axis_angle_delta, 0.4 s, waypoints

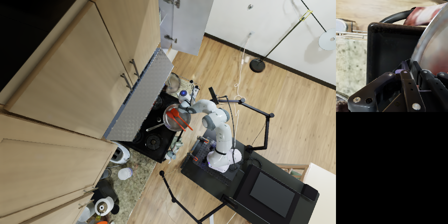R 553 -312 142, -8 1 -100, -20 98 2, 13. Camera 377 250 1961, 14 -22 -97, -83 -55 0

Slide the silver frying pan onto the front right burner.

position: 9.9 -5.4 -0.4; rotation: -0.25 -0.27 0.93 18.7; gripper: 0.0
